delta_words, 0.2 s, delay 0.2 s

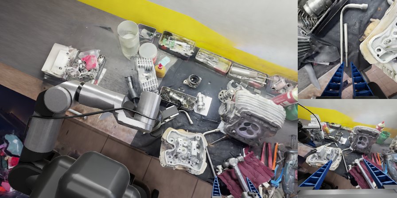R 285 791 -62, 6 58 81, 100 -3 -5, 101. L 18 935 147, 12 99 3, 47 -3 -88, 19. Camera 1004, 0 96 28, 100 0 0

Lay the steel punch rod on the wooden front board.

L right 25 down 59 away 13 tipleft 1 close 1
